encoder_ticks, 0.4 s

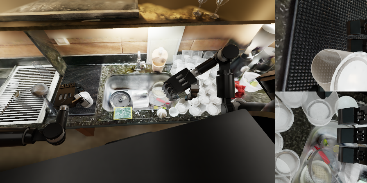R joints 108 -55 -63 -93 -88 -120 115, 330 -370 123, -4 -42 -91, -50 -78 39, 33, tips -112 -66 130, -102 -104 130, -78 -122 129, -56 -142 123. L joints -127 -50 7 102 48 -91 70, 497 237 68, -5 -15 -99, 82 55 -13, 56, tips -107 55 138, -132 141 131, -93 144 134, -66 158 127. Torso joints 119. Base. Head -14 57. Camera 40 -17 767, 53 -13 -84, -24 -97 0
3279,1422,1330,986,1042,683,3360,33,-112,-66,130,-102,-104,130,-78,-122,129,-56,-142,123,603,1478,2128,3211,2590,1009,2839,56,-107,55,138,-132,141,131,-93,144,134,-66,158,127,119,0,0,2048,1886,2700

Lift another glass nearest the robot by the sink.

3273,1423,1332,991,1035,691,3350,32,-112,-66,130,-102,-104,130,-79,-122,129,-56,-141,123,605,1476,2128,3208,2592,1010,2836,55,-107,55,138,-132,141,131,-93,143,134,-66,158,127,119,0,0,2048,1887,2699
